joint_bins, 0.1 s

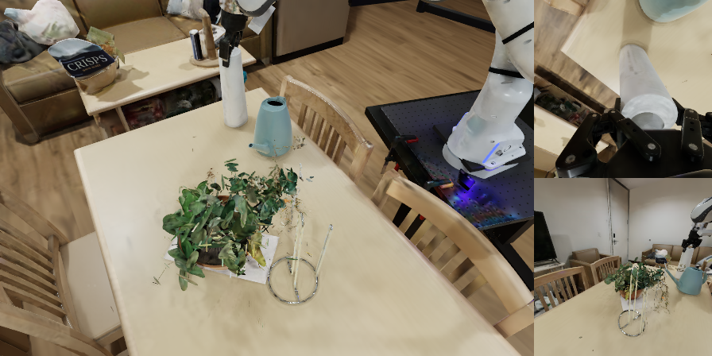R joints -16 44 -20 -74 16 127 -9, 680 -401 254, 15 -11 -98, 51 86 -2, 69. Camera 783 587 816, -14 -63 -76, -97 22 -1

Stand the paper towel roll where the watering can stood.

128 128 128 128 128 128 128 86
